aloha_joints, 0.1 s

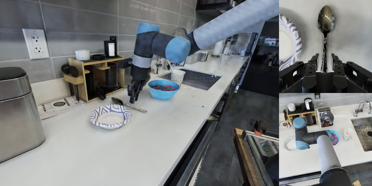R joints -195 -75 107 -130 -88 -15, 596 -15 207, 16 0 -99, 0 -100 0, 27. Camera 363 477 476, 36 -84 -41, -91 -41 5
[-3.411, -1.308, 1.865, -2.275, -1.529, -0.264, 0.31]

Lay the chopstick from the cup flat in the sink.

[-3.496, -1.437, 1.909, -2.255, -1.491, -0.349, 0.37]
